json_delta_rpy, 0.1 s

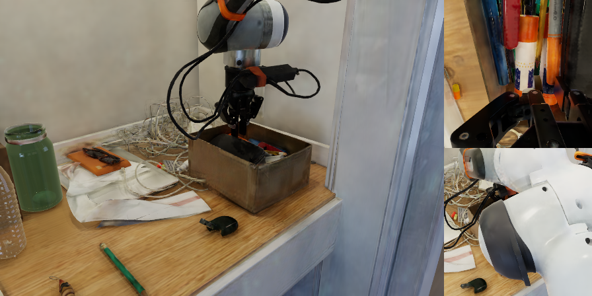R 693 -290 103, 3 -1 -100, 22 98 0, 21. Camera 141 387 424, 62 -69 -39, -74 -67 0

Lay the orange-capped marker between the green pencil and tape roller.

{"arm": {"position": {"x": 0.1, "y": -0.6, "z": -2.5}, "grip": 0.24}}
